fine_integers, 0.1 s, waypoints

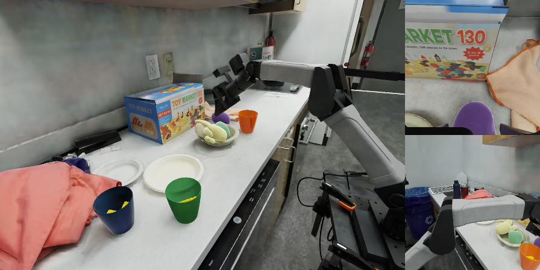R 544 -303 70, 77 -14 -62, -17 -98 0, 74. Camera 288 473 374, 37 -81 -45, -92 -39 -5
54448,-30261,6978,27521,-2366,13237,7392

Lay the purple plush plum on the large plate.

54913,-30290,3995,27719,-2717,12941,7306
